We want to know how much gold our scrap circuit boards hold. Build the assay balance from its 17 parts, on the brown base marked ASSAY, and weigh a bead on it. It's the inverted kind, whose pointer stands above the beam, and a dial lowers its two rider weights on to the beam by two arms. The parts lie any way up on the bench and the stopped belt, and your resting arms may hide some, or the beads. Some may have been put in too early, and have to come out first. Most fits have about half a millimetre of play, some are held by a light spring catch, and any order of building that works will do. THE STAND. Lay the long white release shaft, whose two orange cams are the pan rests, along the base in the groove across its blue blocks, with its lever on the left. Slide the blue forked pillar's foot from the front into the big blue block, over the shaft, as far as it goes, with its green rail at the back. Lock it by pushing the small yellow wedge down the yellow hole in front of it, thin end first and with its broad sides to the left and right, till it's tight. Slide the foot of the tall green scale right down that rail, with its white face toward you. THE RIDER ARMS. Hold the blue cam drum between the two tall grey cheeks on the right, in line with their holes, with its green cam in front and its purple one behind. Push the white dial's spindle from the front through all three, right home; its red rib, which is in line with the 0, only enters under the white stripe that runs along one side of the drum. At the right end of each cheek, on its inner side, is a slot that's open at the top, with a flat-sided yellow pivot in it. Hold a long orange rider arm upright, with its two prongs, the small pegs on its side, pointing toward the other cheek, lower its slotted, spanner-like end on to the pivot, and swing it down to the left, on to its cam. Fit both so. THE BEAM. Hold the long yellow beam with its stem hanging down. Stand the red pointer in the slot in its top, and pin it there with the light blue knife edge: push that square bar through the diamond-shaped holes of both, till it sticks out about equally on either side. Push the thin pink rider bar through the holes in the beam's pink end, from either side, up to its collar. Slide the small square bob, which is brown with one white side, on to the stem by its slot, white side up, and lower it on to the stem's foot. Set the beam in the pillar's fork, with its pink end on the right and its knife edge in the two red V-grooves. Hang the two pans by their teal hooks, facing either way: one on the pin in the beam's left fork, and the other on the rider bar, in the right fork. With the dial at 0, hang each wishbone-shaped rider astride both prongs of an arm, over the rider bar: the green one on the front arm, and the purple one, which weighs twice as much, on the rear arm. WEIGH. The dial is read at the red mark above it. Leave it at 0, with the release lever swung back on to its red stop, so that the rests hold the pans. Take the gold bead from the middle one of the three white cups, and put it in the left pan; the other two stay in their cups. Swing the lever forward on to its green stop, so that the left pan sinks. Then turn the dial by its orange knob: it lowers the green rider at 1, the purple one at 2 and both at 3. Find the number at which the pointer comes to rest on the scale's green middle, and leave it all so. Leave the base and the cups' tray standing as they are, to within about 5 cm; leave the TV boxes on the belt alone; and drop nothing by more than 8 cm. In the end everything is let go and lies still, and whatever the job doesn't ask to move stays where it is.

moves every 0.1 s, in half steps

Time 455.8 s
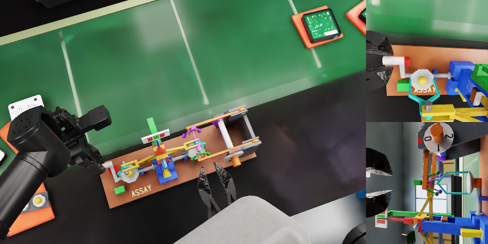C573 R517733294468486594405501467027e608707205 L444774299534591478532467411019e412676238

L507482483515502505500
L508484481515500505500
L508486480517500505500
L509486478517500505500
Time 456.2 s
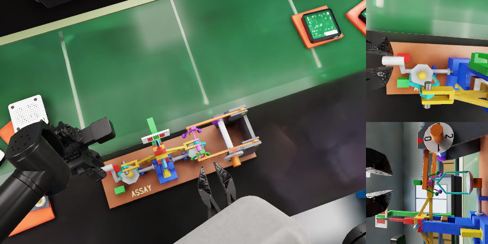C573 R517733294468486594405501467027e608707205 L445770296530595490533480408019e405674230

L510488476515500505500
L510492476515502505500
L510494476515502505500
L508496475517500505500
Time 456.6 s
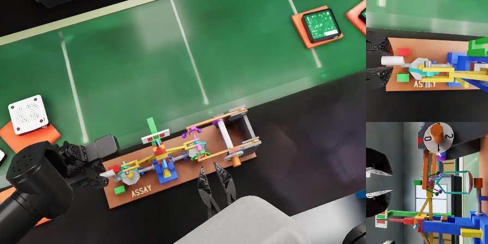C573 R517733294468486594405501467027e608707205 L447768292525597504533495406019e401673220

L507496477517500505500
L508500473515500505500
L508502475515500505500
L508504475515500505500
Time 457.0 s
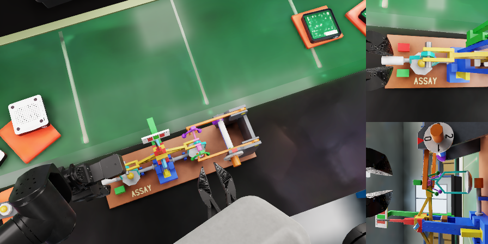C573 R517733294468486594405501467027e608707205 L448768288522596514533507406019e399672213

L507506477517500507500
L508510475517500507500
L510512476515502505500
L505510478506502502500
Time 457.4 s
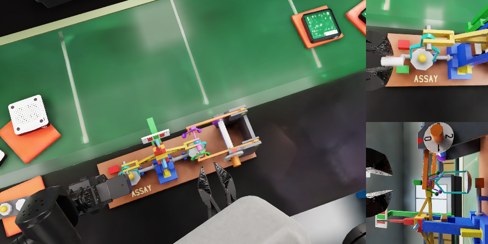C573 R517733294468486594405501467027e608707205 L449770285517595527533521408019e397672206

L505510483506500502500
L504510489511500504500
L505512483510500503500
L505512485507500504500
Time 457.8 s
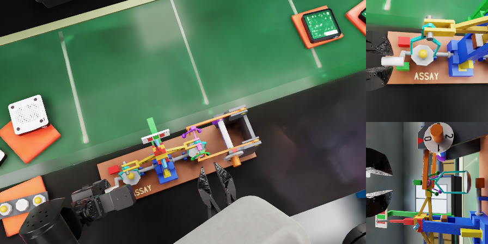C573 R517733294468486594405501467027e608707205 L450771283515593535532529410019e397673203

L504510487507500504500
L504510487508500502500
L502510488506500502500
L504510489506500502500
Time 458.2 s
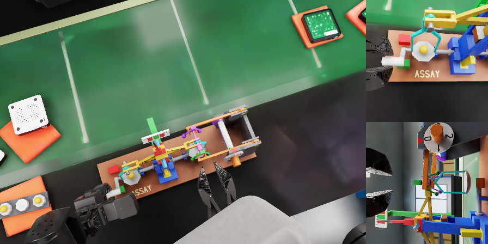C573 R517733294468486594405501467027e608707205 L450773281513591540532535412019e398674201

L504510493506502502500
L503510490504502501500
L500510492506500502500
L500510494506500502500
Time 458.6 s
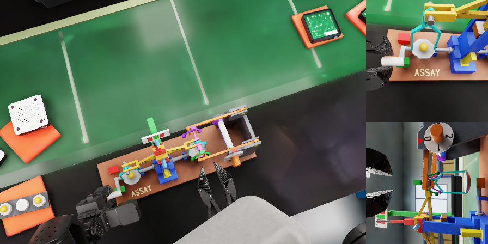C573 R517733294468486594405501467027e608707205 L451775281512589544531539413019e398674199

L502508492504500501500
L500508494503500503500
L500508494505500504500
L504508495
